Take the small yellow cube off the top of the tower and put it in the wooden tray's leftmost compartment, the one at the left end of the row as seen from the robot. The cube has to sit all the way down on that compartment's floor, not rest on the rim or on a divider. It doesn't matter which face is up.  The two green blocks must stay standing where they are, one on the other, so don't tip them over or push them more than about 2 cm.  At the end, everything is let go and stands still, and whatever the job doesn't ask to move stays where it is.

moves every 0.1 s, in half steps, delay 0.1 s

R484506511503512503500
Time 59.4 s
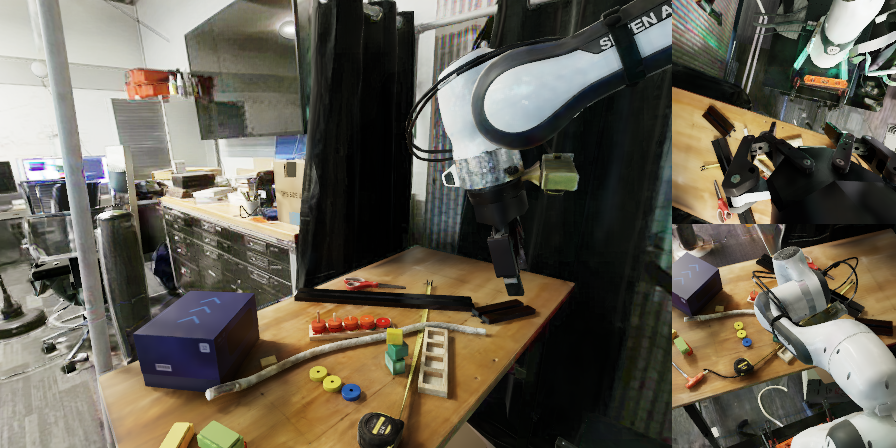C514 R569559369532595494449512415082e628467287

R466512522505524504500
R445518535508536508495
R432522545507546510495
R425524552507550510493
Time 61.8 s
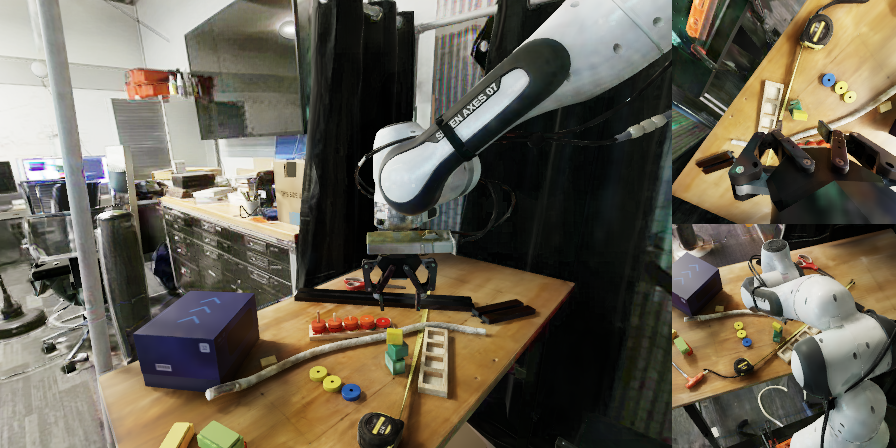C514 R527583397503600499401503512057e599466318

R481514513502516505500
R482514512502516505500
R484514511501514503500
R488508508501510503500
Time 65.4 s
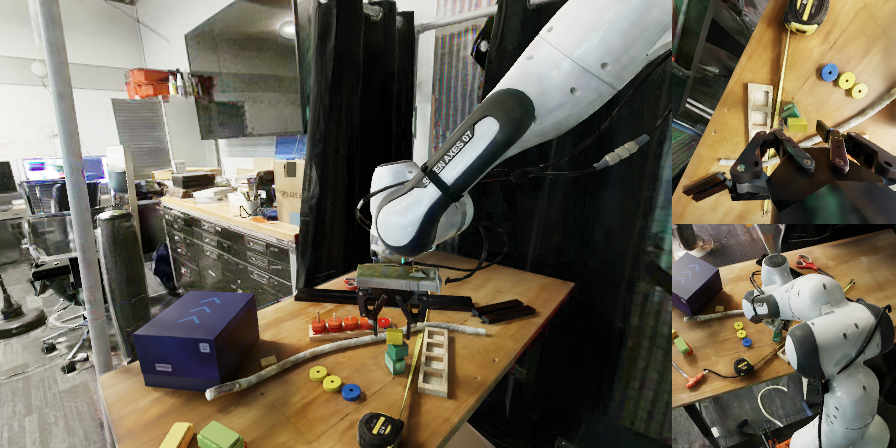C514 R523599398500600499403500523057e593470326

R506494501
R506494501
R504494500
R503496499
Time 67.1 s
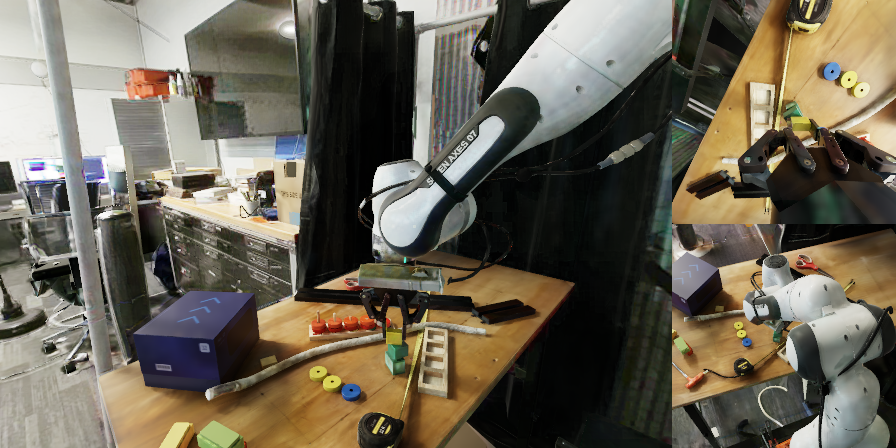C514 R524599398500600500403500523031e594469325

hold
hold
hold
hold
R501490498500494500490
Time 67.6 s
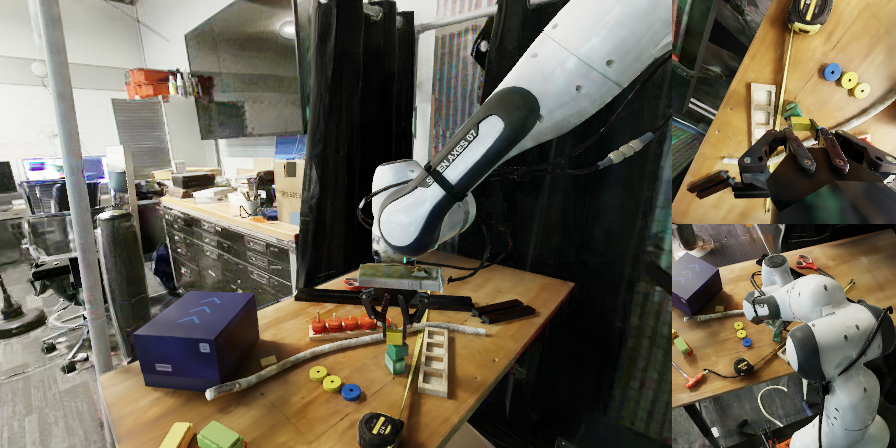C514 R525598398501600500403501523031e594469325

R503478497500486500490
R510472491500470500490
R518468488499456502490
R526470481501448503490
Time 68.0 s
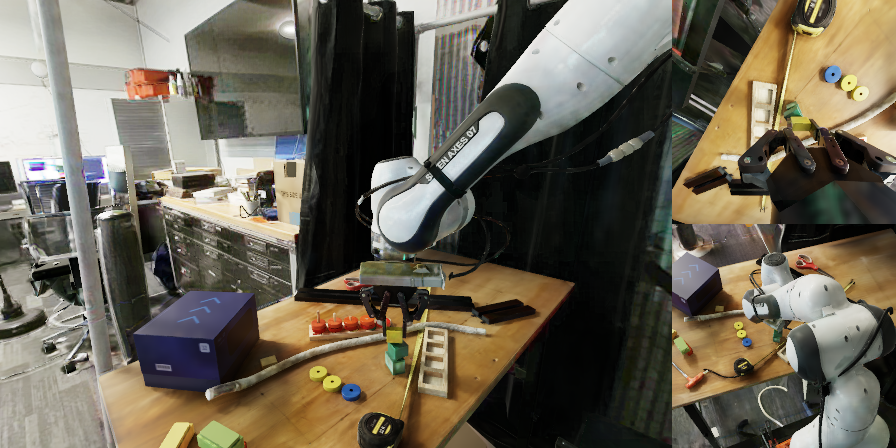C514 R525596398501600499401501513031e595469324

R532476477501444503490
R537486470499444502490
R540492468499444502490
R541496466498444504490
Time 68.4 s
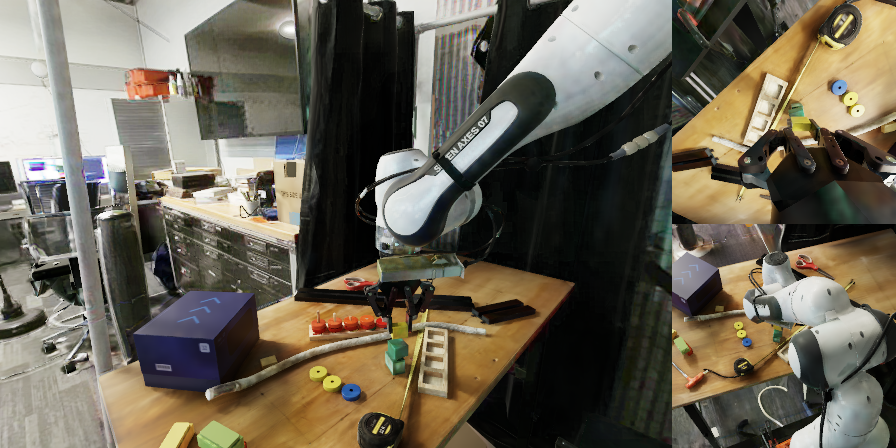C514 R528594396502600500401502485031e597467321

R540500468498444504490
R540502469500442504490
R539506471500442504490
R535510474502444505490
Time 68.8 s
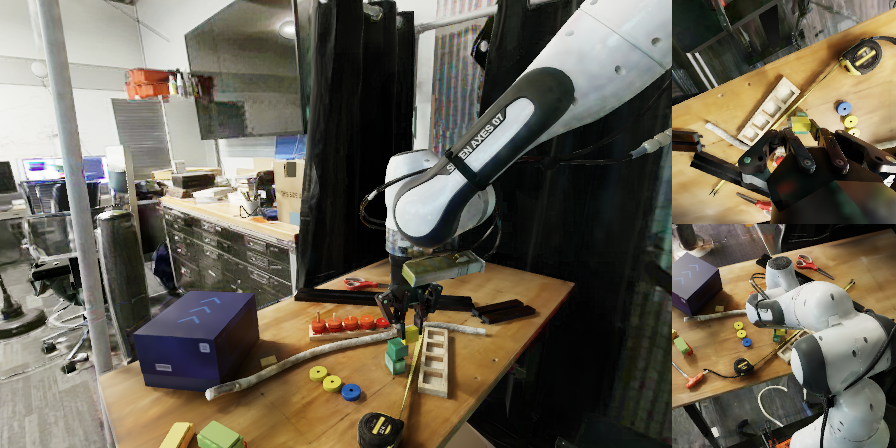C514 R532595392503600498409502458031e600466318

R533512475501444507490
R529516478503444508490
R527518479503442508490
R523522482503442508490
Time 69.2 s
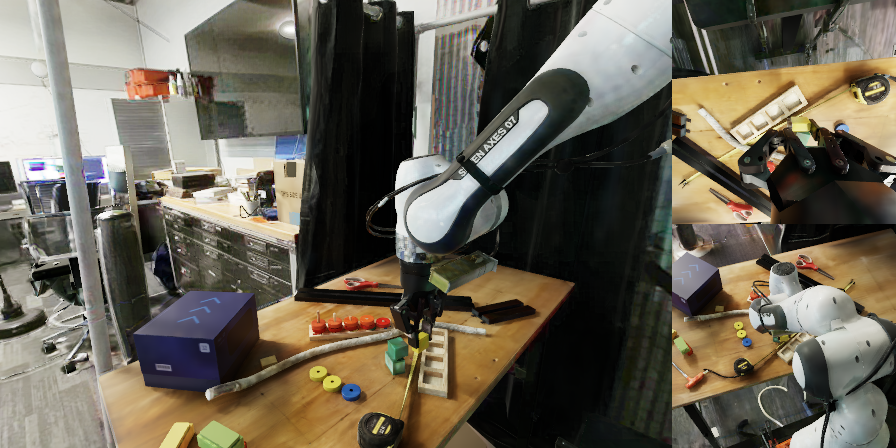C514 R537597389504600498424501435031e601466317

R521524483503444508490
R518526484503444508490
R515528485503444508490
R512528488503444508490
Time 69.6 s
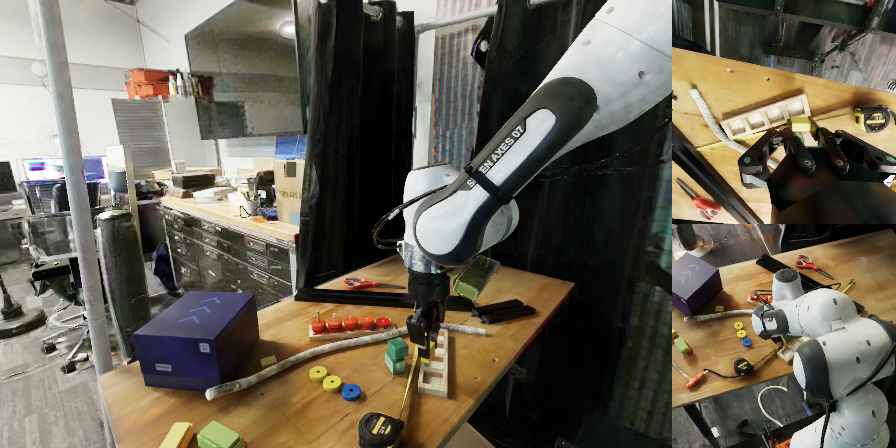C514 R540601387504600498445500417031e601466316

R508528491503448508490
R504524495503458508490
R501524498503472508490
R498526499503484508490
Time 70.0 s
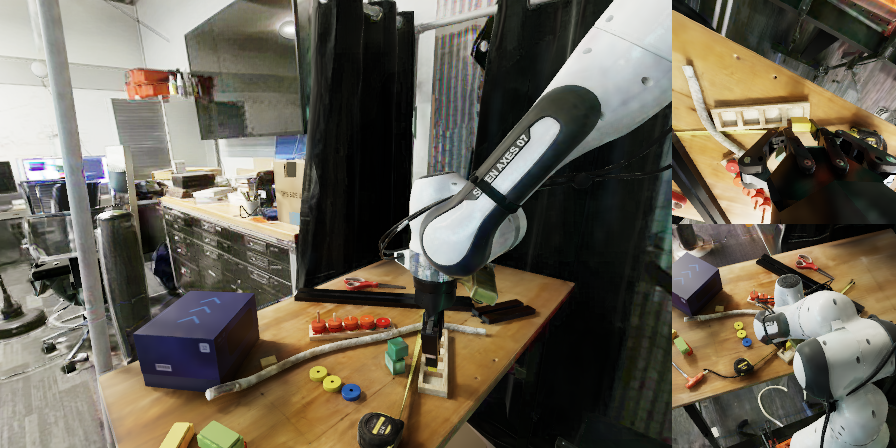C514 R541604385503600498464499407031e601466317

R497528501504490506490
R497528501504492506490
R497526501504494506490
R497520501504494506490
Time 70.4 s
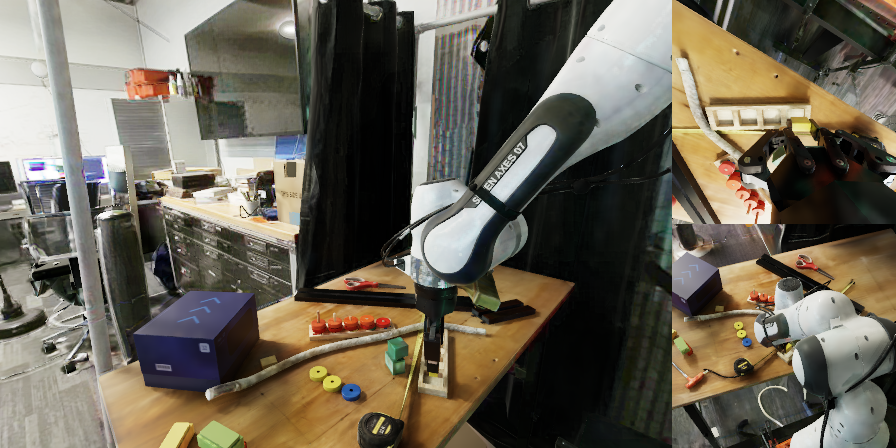C514 R541607385503600498466499406031e600466318

R499514502504496506490
R498510504504496506490
R498506504504496506490
R497506503504496506490
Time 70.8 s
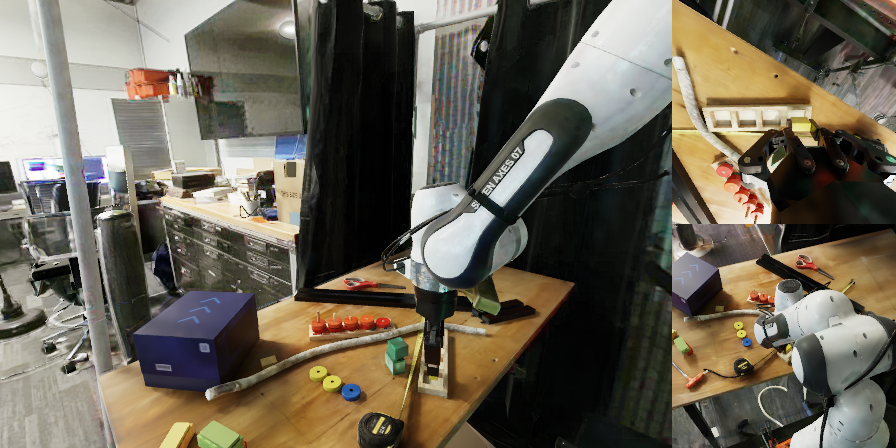C514 R541608385503600498467499406031e600467319

R497506503504496506490
R499506502502498505490
R500504500
hold
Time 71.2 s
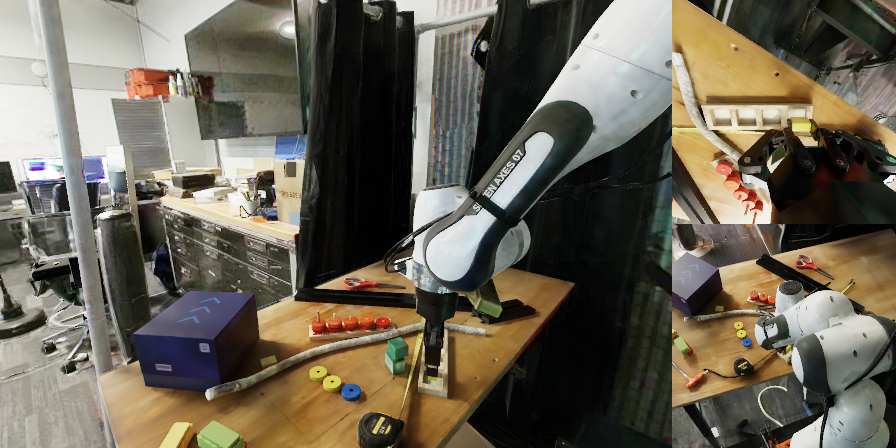C514 R541609385501600499468500405031e600467319

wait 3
R501502503
R501506503
R501510503
R501514503
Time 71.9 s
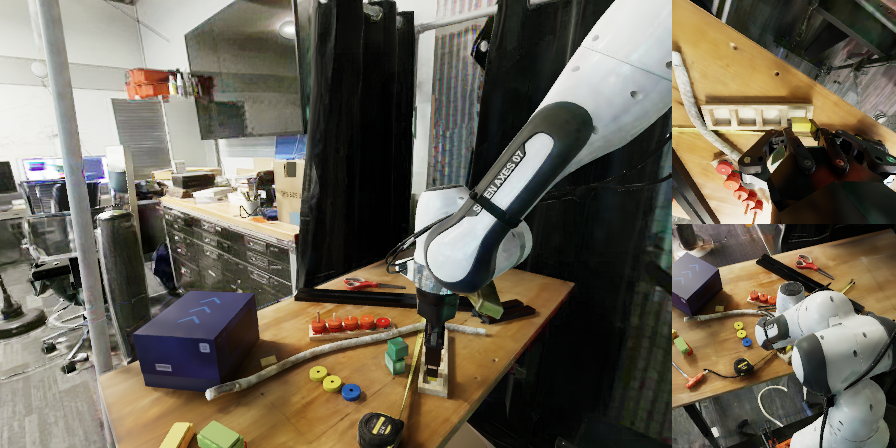C514 R541609385500600500468500405031e599467319

R501516503
R501518503
R502520501
R503522499
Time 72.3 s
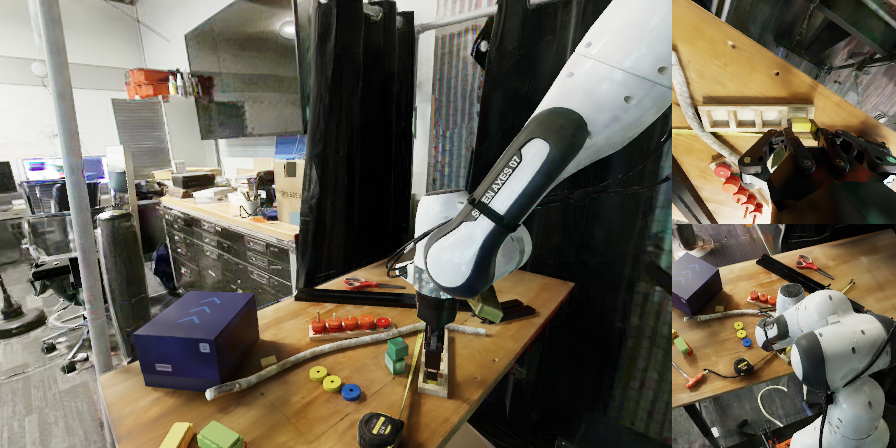C514 R541611385500600500468500405031e598467321

R503516499
R502510501
R501506503
hold
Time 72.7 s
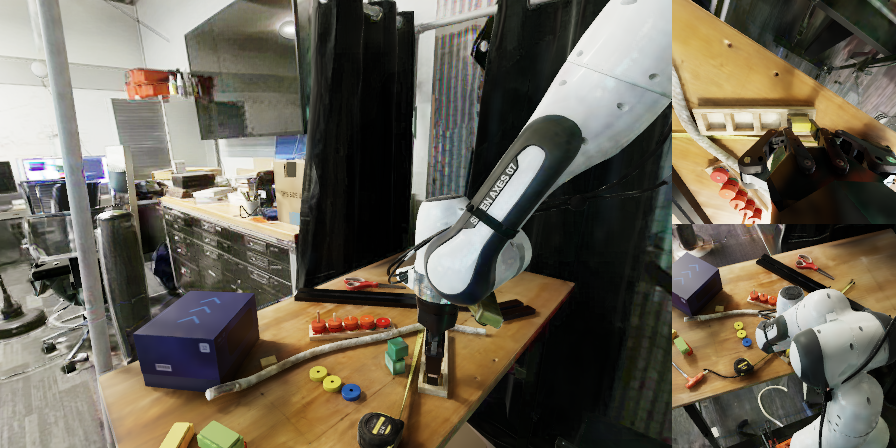C514 R541613385500600499468499405031e597468322

hold
R501500503500502500518
R501500503500502500518
R501500503500500500518
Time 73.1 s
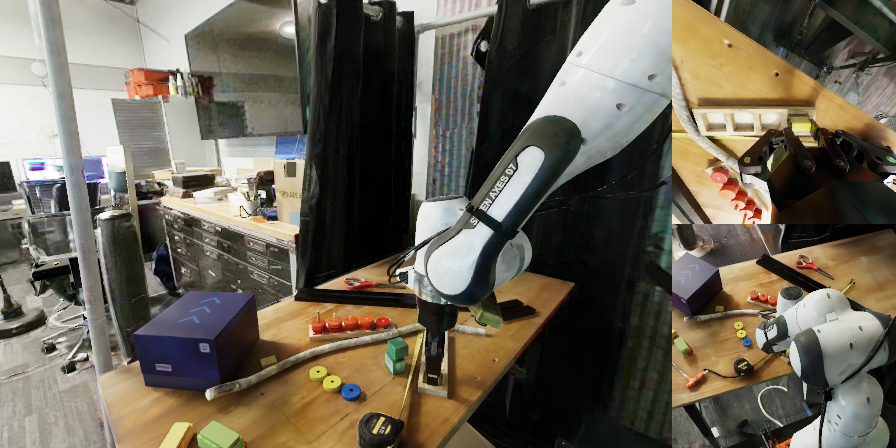C514 R541613385500600499468500405037e597468322

R500500500500500500512
hold
hold
hold
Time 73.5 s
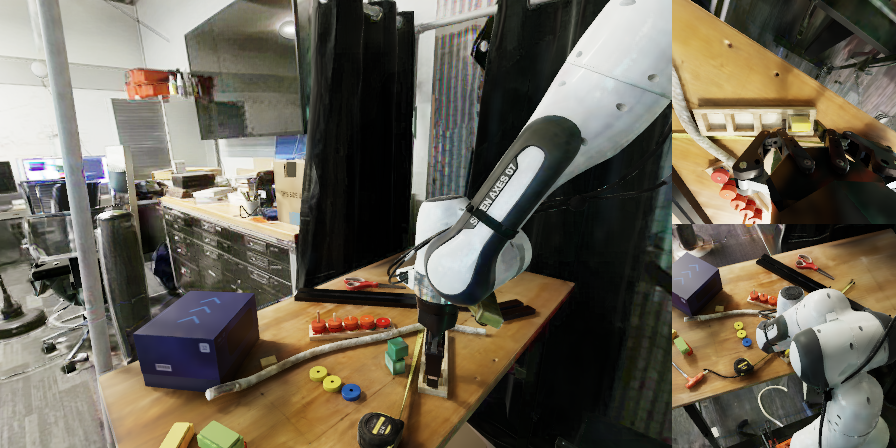C514 R541613385500600499468500405049e598467321

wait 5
R500478500
R500454500
R500414500
R503380497
R504368495
R508370492
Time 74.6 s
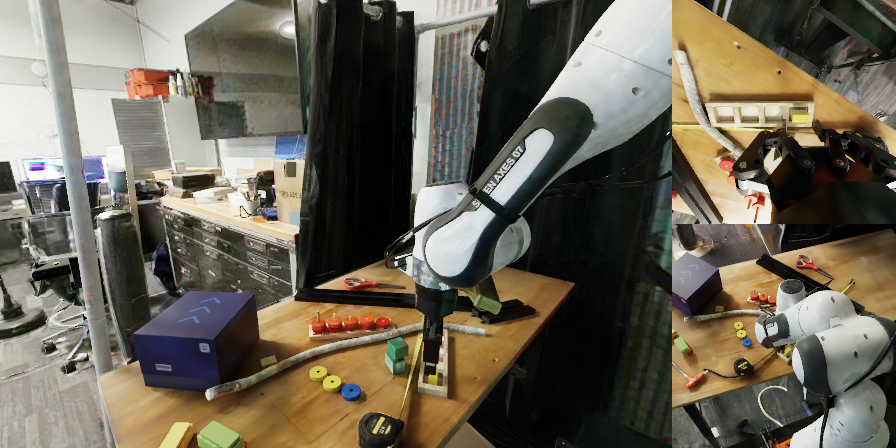C514 R540602387499600500468500405049e602466316

R509408489
R510444487
R510474487
R509488489
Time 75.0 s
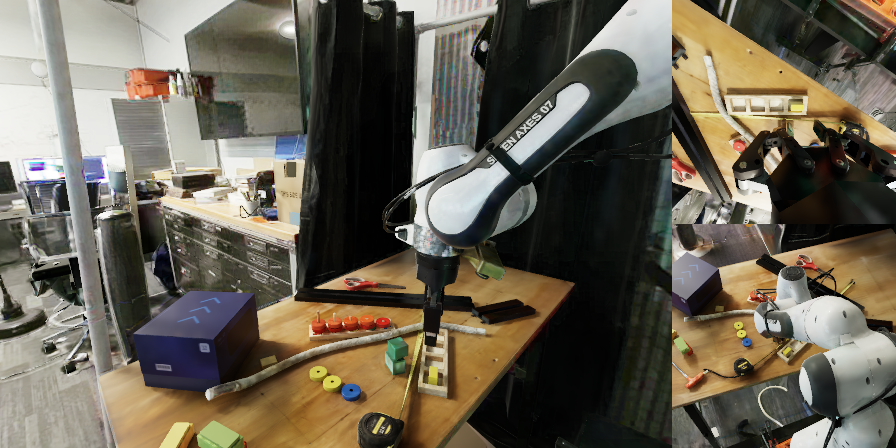C514 R540592387499600501468501405049e607464309

R509492489
R509492489
R506492492
R504490495
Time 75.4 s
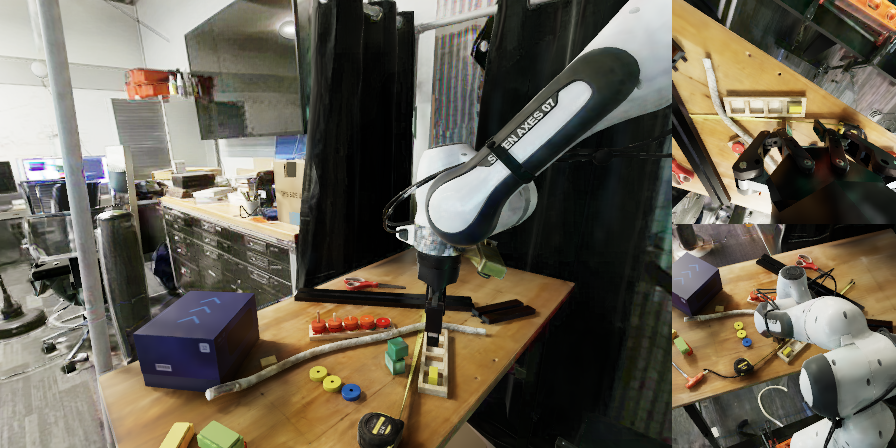C514 R541592386500600500468500405049e608464309

R501492498
R500494500
hold
hold
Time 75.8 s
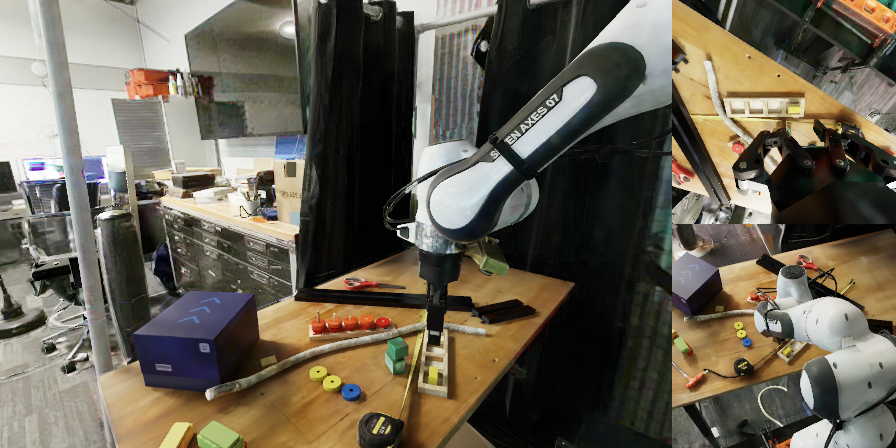C514 R541591385500600500468500405049e609464308

hold
hold
hold
hold
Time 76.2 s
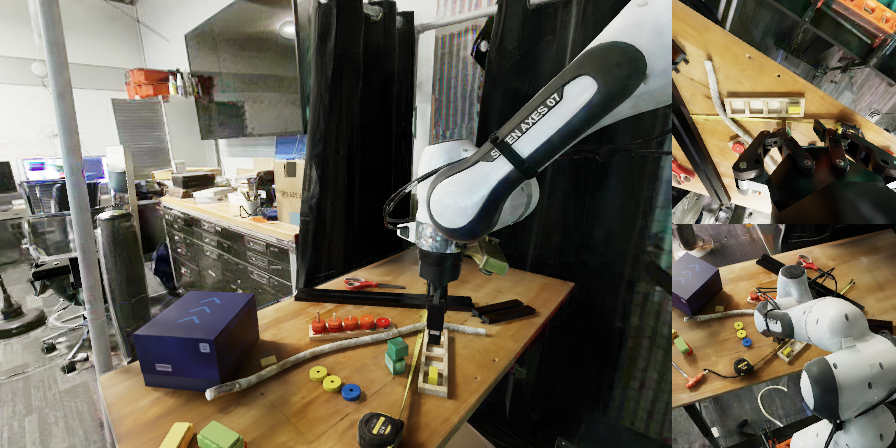C514 R541591385500600500468500405049e609464308

hold
hold
hold
hold
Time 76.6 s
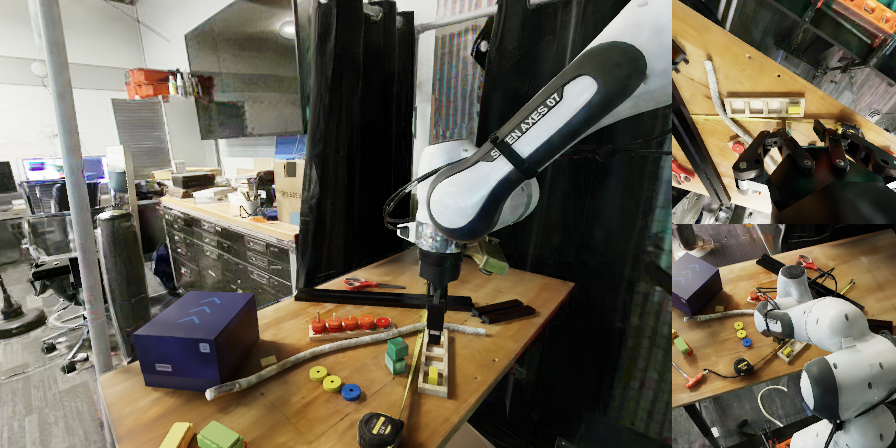C514 R541591385500600500468500405049e609464308

hold
hold
hold
hold
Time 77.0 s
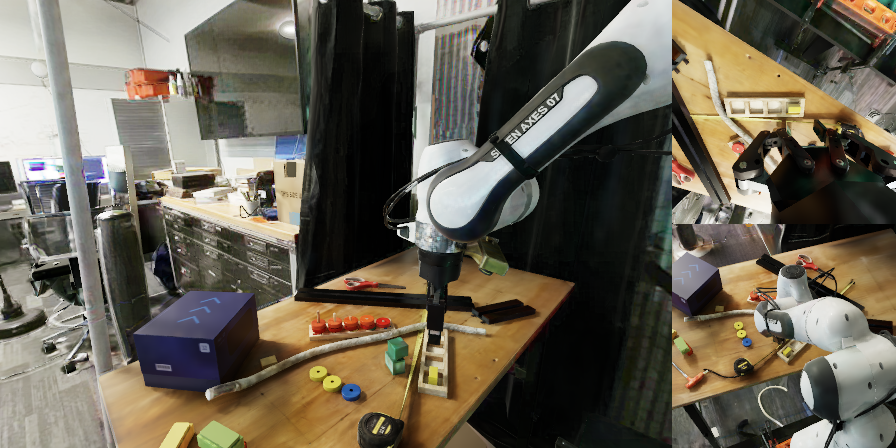C514 R541591385500600500468500405049e609464308

done
